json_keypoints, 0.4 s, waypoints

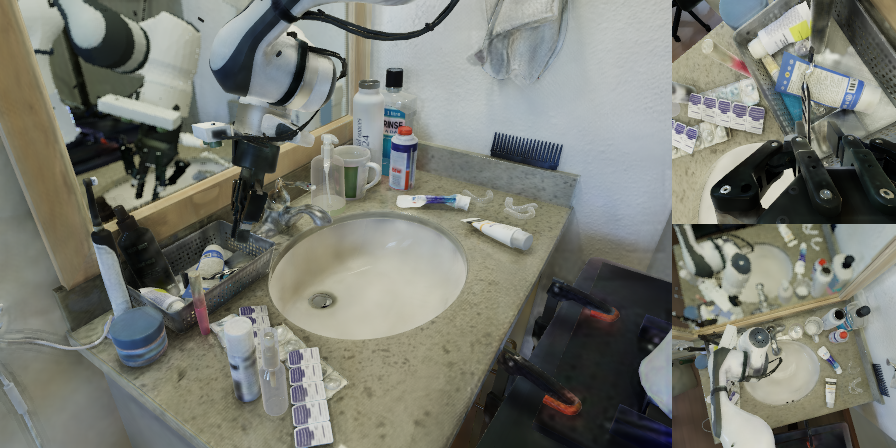R 663 169 92, -5 43 -90, 88 -41 -25, 28. Camera 112 573 503, 55 -66 -51, -77 -64 -1
{"arm": {"points": [669.2, 117.0, 199.7, 642.0, 178.5, 97.5, 683.9, 159.2, 85.8]}}

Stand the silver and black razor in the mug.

{"arm": {"points": [672.6, 140.9, 147.3, 644.7, 202.4, 45.2, 686.9, 183.2, 33.3]}}
